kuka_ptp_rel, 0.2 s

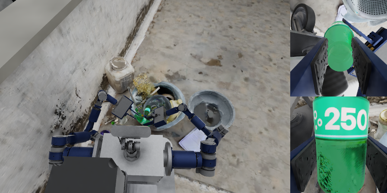R joints -55 58 41 -92 97 67 -47, 335 -59 361, -15 82 -56, 95 -3 -30, 49. L joints -114 -104 114 -100 -53 106 -98, 358 13 415, -24 -76 -60, 76 -54 37, 26. Camera -182 -49 1554, 53 0 -85, 3 -100 2

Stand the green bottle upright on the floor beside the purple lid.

R: GRIP(12.6)
L: GRIP(17.7)
